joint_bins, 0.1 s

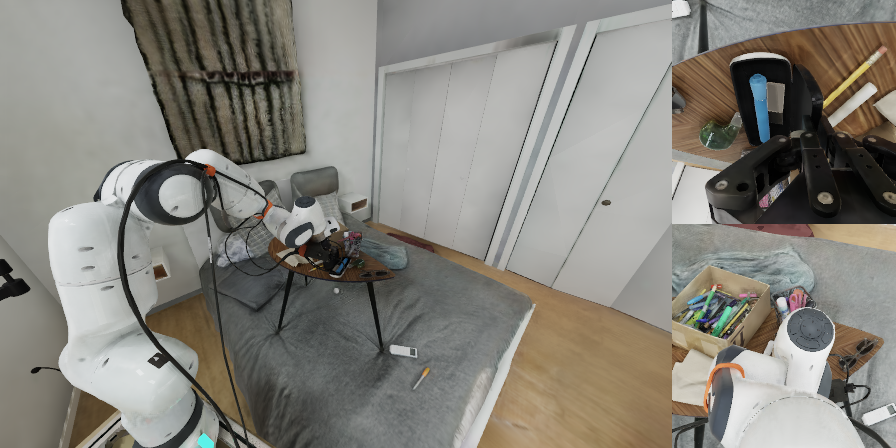R joints 8 12 -15 -127 20 162 -24, 649 -81 80, 44 1 -90, -3 100 0, 10. Camera -80 -462 614, 83 38 -41, 41 -91 -1

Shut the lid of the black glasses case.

119 130 132 133 144 117 115 0
